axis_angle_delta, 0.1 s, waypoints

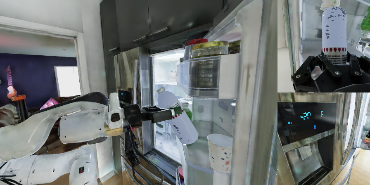R 234 -359 547, 88 -46 10, 47 87 -16, 59. Camera -75 -583 661, 59 79 -15, 80 -60 -4

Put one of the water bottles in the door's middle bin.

position: 1.7 -4.7 -3.0; rotation: 0.18 0.28 -0.94 2.6; gripper: 1.9
